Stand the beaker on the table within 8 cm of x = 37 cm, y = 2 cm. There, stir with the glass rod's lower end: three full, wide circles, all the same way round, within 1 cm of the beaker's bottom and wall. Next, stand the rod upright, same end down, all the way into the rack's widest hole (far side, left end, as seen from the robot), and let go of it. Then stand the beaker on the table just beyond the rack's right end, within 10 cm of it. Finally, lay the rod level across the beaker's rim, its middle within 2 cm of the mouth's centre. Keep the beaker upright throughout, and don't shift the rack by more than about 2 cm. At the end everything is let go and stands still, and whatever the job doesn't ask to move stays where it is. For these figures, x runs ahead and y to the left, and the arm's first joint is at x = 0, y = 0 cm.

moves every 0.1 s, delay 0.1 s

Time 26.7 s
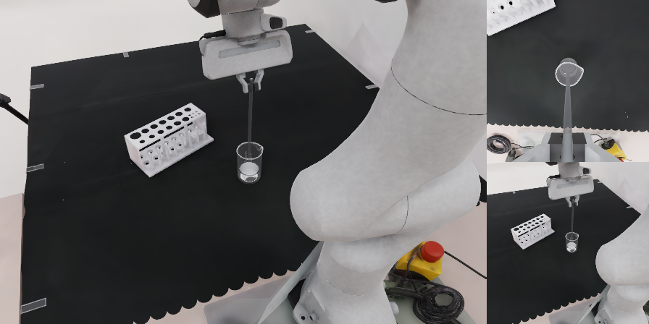C545 R510622422515593466591501541008e544516343

R500530500
R499523500
R499519500
R499512500
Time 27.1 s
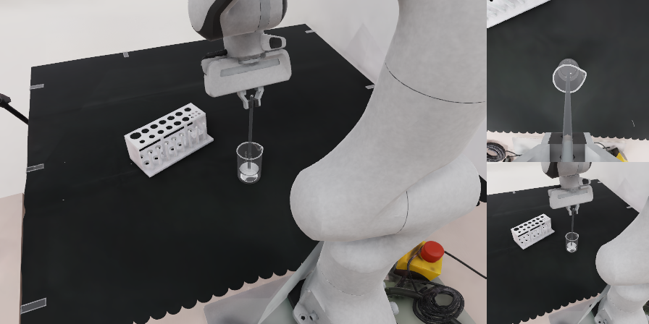C545 R510630422515593465591501541008e543516347

R499507500
R499503500
hold
hold
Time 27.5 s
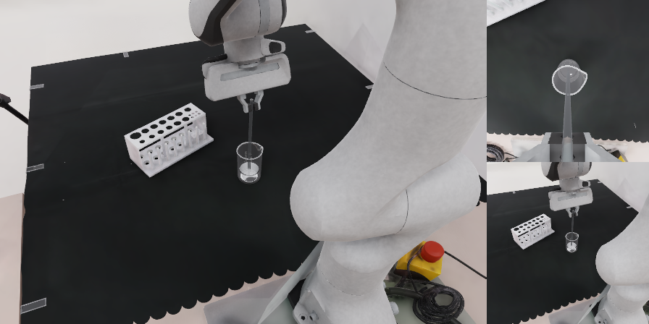C545 R509631422515593466591501542008e543517348

hold
hold
hold
hold
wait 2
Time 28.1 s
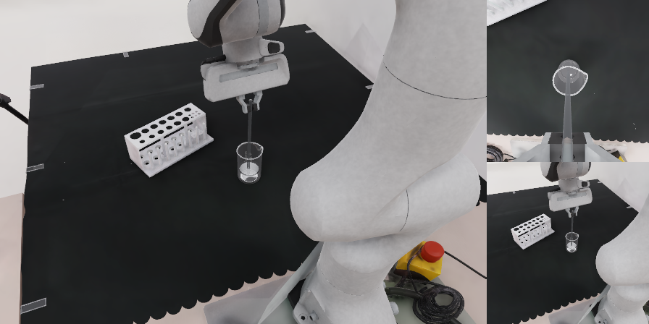C545 R509631421515593466591501542008e543517348

hold
hold
hold
hold
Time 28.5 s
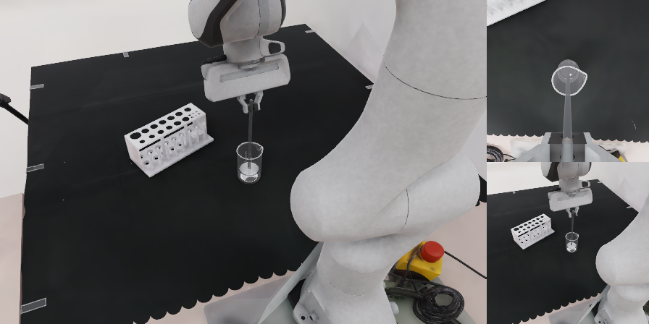C545 R509631421515593466591500541008e543517348

hold
R497500508504499502493
R494500516508499503493
R490500509505502505493
R488500499499504506493
R489500487494505505493
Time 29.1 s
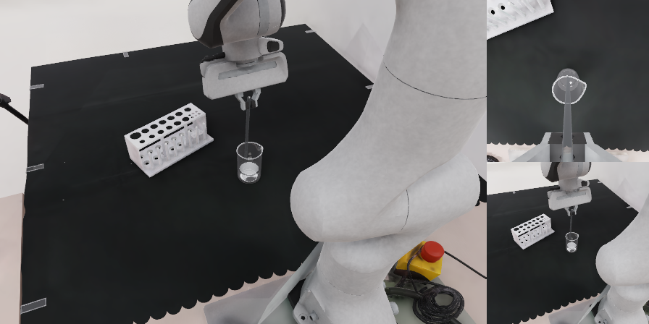C545 R508632425513595471591500541008e543517348

R490500481490506505493
R498499478489503501493
R505497478489501499493
R512497484492498496493
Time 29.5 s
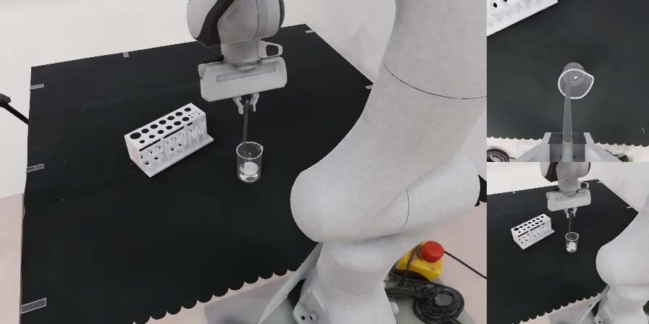C545 R507632420512593465592503539008e543517348

R517497489494496494493
R520497498498494492493
R521497506502493492493
R514497512505494495493
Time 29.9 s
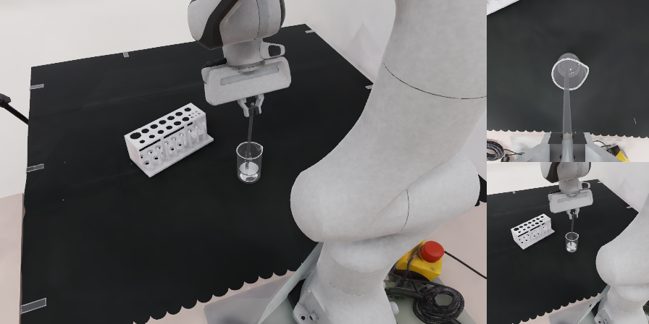C545 R512632420520591464590498544008e543517348

R506497516507496498493
R495497516507499503493
R488497516507501506493
R484497510504504508493
